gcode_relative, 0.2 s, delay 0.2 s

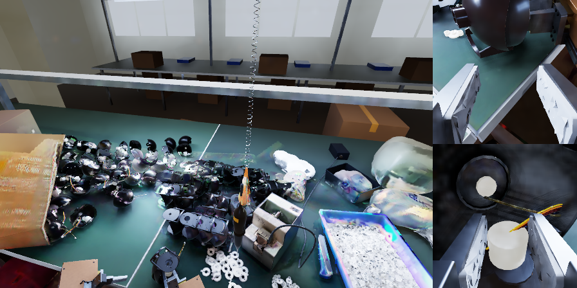R 591 162 35, 88 46 -14, 46 -89 -1, 21. L 534 275 73, 40 -79 -47, -89 -45 0, 31. Base. Camera 248 -1 713, 86 2 -52, 2 -100 -1

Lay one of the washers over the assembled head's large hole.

T1 G91 G1 X0.0 Y0.0 Z-1.3 A0.1 B0.0 C0.1 S0.0
T2 G91 G1 X0.0 Y0.0 Z0.0 A0.0 B0.0 C0.0 S29.6
